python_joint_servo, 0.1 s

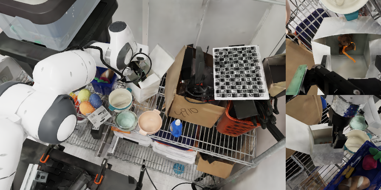R joints -3 55 -2 -70 -10 135 36, 797 -91 154, 16 -16 -98, 56 83 -4, 88. Camera 158 -366 1038, 51 20 -84, 37 -93 1
arm.servo_j([-0.057, 0.956, -0.037, -1.221, -0.168, 2.348, 0.625])
arm.gripper.move(0.088)

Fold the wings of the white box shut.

arm.servo_j([-0.103, 0.950, 0.004, -1.274, -0.150, 2.413, 0.573])
